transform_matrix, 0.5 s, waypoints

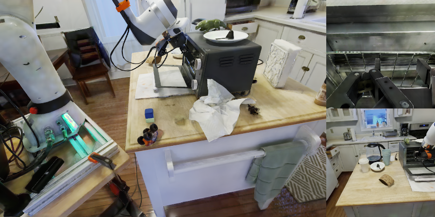R 597 -199 99, 42 -35 -83, 65 76 1, 58. Camera -41 -652 404, 53 60 -60, 70 -71 -9
matrix: -0.634 0.647 0.423 0.597 0.543 0.762 -0.353 -0.199 -0.551 0.006 -0.835 0.099; gripper: 0.058

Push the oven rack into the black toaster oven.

matrix: -0.665 0.691 0.285 0.525 0.552 0.711 -0.435 -0.074 -0.503 -0.132 -0.854 0.131; gripper: 0.056
